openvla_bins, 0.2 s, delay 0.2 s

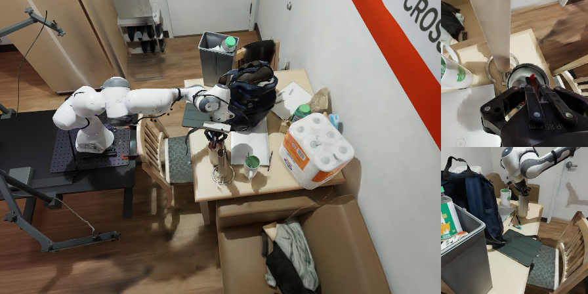R -36 -6 1488, -14 84 53, -98 -20 6, 10. Camera 1504, 1 -46 -89

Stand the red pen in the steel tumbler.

128 128 128 128 128 128 0
